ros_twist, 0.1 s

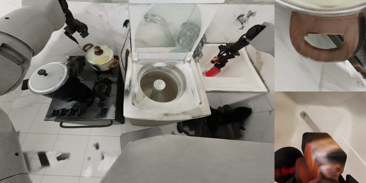R 571 -696 41, 11 10 -99, 98 -15 9, 45. L 840 320 140, 18 1 -98, -67 73 -12, 88. Base. Head -12 66. Camera 173 45 555, 41 -8 -91, -18 -98 1

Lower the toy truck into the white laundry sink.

right_twist: {linear: {x: 0.026, y: -0.008, z: -0.133}, angular: {x: -0.01, y: 0.03, z: 0.00}}
right_gripper: {position: 0.035}
left_twist: {linear: {x: 0.000, y: 0.000, z: 0.000}, angular: {x: 0.00, y: 0.00, z: 0.00}}
left_gripper: {position: 0.089}
cmd_vel: {linear: {x: 0.000, y: 0.000}, angular: {z: 0.00}}
head: {pan: 0.00, tilt: 0.00}
